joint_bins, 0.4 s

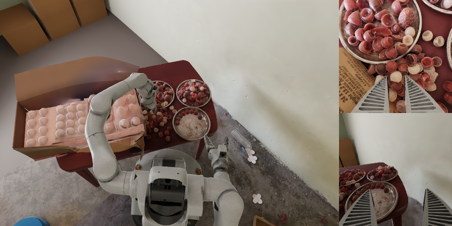R joints -142 5 9 -166 5 -24 6, 360 -268 202, 94 -2 -35, -3 -100 0, 119. L joints -23 31 105 -70 -130 66 35, 580 148 78, 14 -2 -99, -42 -91 -4, 37. Camera -152 -1 1328, 50 1 -87, 7 -100 2

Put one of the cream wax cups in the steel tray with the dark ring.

128 128 128 128 128 128 128 253 134 126 127 131 136 125 123 81
